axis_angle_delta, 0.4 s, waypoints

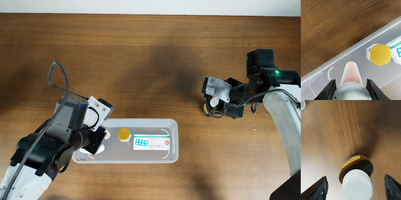R 359 -206 107, 8 35 -93, 97 -25 -1, 61. L 262 153 137, 35 -21 -91, -49 -87 1, 33. Camera 152 -1 790, 29 1 -96, 2 -100 0

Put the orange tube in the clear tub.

right position: 0.1 0.2 -0.5; rotation: 0.26 0.24 -0.94 0.2; gripper: 6.2
left position: 0.0 0.4 -0.9; rotation: 1.00 0.01 0.09 0.5; gripper: 2.2
